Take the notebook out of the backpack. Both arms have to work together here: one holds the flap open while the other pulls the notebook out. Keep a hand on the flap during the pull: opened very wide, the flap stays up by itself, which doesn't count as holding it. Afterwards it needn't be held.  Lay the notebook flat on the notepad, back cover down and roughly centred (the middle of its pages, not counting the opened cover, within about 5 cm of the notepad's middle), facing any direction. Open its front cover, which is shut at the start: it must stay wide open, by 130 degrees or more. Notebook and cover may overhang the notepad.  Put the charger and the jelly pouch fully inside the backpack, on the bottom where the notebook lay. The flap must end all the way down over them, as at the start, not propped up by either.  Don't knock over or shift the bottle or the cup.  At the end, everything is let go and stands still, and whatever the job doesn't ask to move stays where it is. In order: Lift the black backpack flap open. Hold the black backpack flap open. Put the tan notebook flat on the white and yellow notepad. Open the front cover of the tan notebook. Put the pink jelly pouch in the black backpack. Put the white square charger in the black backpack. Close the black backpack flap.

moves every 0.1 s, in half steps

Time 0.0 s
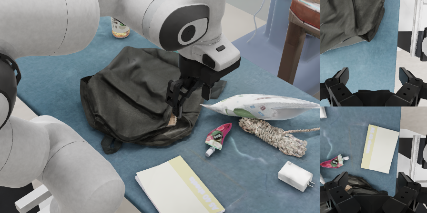C542 R518680439497600499426498432085e432592361 L430680532496600498427496432085e347592453

L500514494489488499500
L501528489480476495500
L500542484469464493492
L497556482464460495492
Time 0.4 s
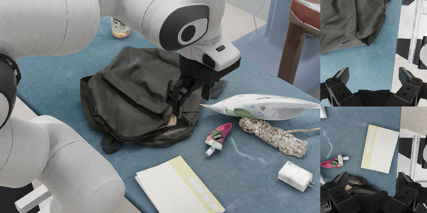C542 R518680439497600499426498432085e432592361 L431681530501600491434494425080e347591454

L497564480460458496489
L499566482458456496500
L501564481460456496493
L502564483460456498500
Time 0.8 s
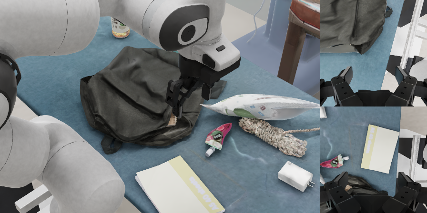C542 R518680439497600499426498432085e432592361 L430689527508596473450481415071e351589459

L504562483462456497493
L504562484462456495500
L504564484462456495493
L502564485462456495500
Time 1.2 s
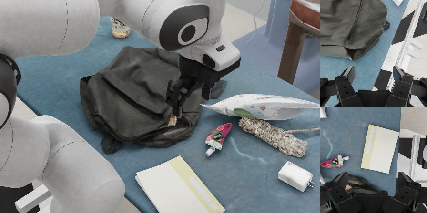C542 R518680439497600499426498432085e432592361 L431695524519589458467466412064e354587464

L502566485462456495493
L502564485462456495500
L500564485462456497493
L500564485462456497500
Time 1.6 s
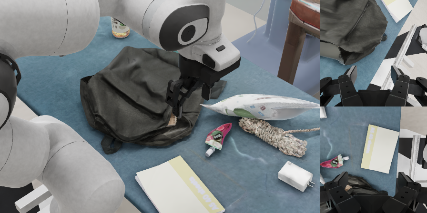C542 R518680439497600499426498432085e432592361 L431702521532579448484451415056e358585470

L500564485464456497493
L500564485464456497500
L498566486464456497493
L498566486464458497500
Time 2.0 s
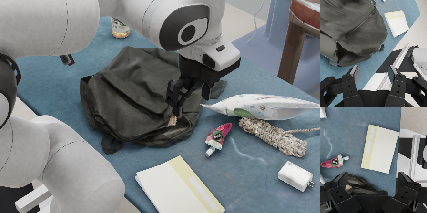C542 R518680439497600499426498432085e432592361 L432709519547568444500436423049e363585477

L497566486464458495493
L495568487464460495500
L493554489474472496500
L493550489474474496500
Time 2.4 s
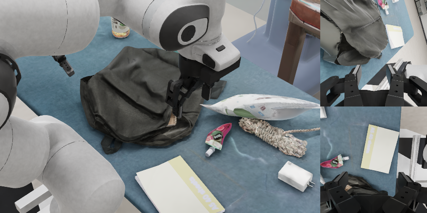C542 R518680439497600499426498432085e432592361 L432716517559558444512425435043e368584485

L498542490476476496500
L497538488476476494500
L495530489482482494500
L495528489483484496492
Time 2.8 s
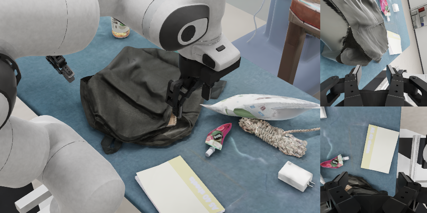C542 R518680439497600499426498432085e432592361 L433720517566552446518419444043e373585490

L495526489484484496492
L497526488484484494493
L497528486482484494500
L497530486482482494500
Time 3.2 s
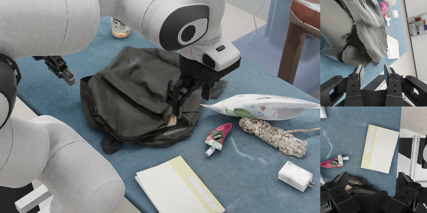C542 R518680439497600499426498432085e432592361 L433722516570548448521416450036e376586494

L496526491486486495500
L494520491491492496500
L494514493493496496500
L497508497495496495500
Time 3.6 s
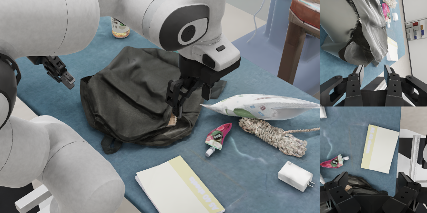C542 R518680439497600499426498432085e432592361 L433724515572546448522414454036e378587497

L500506498497496497500
L500508498
L497508497
L497508497
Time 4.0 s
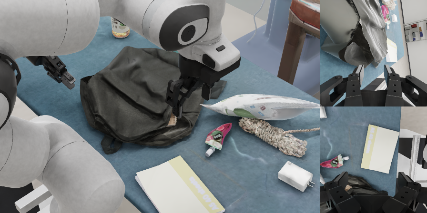C542 R518680439497600499426498432085e432592361 L433724515573545449522413455036e379587498

L497506497
hold
hold
L503496503
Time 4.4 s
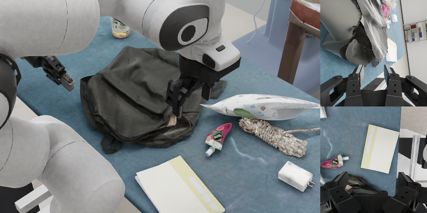C542 R518680439497600499426498432085e432592361 L432725514574544449522413456036e380587499

L503496503
L503496503
L522506490
L540518477
L556530461
L562542443499506502500
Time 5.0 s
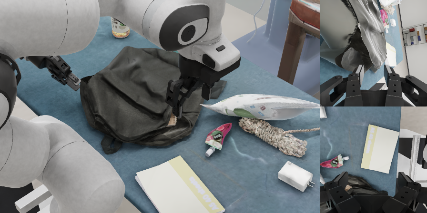C542 R518680439497600499426498432085e432592361 L437725514576543451521413456036e381588499

L551546441499508504500
L538548449500508506500
L527542460502506508500
L522536472502504508500
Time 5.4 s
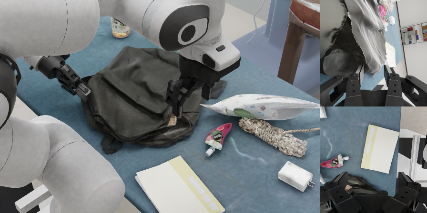C542 R518680439497600499426498432085e432592361 L445729507576541450519412457036e389590502

L514528482502504508500
L507522488502506508500
L504508491487506507500
L504498493471506509500
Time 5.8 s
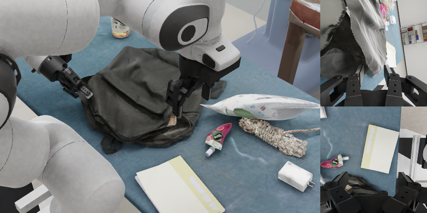C542 R518680439497600499426498432085e432592361 L446730505576540449520411459036e391591503

L506488490455508510500
L502484491447510510500
L498484499445504512500
L496486501444500514500
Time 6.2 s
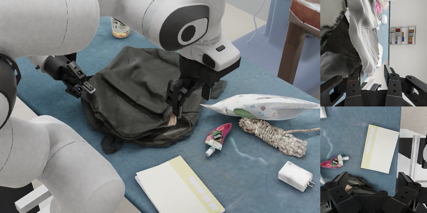C542 R518680439497600499426498432085e432592361 L449726505575528441522404482036e395594508

L496486501444496516500
L496484501444492516500
L498480500446492516500
L499478502446490516500
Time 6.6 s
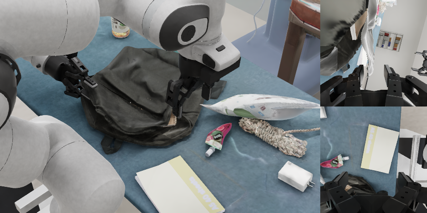C542 R518680439497600499426498432085e432592361 L450723506578516440527404509036e397597513

L501478506447488518500
L504480507447488520500
L509480510448488524500
L512482514449486526500
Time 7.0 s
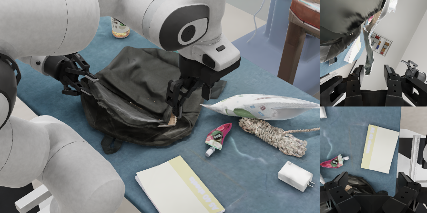C542 R518680439497600499426498432085e432592361 L451719507582509443534412535036e397598515

R496510507498484499500 L514482515449486528500
R491520515496466499500 L515480517450486529500
R485530522493452498493 L514478515450486529500
R484540527493446498493 L514476515451486527500
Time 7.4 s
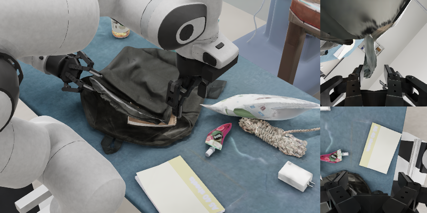C542 R517681441498600499437498422082e433591361 L453718510585506447541429557036e397598515

R485546529491444496490 L517472516451488527500
R488550526489442497500 L517470516451488527500
R490550525489442497494 L517468518452490529500
R490548525489442497500 L518466520452490529500
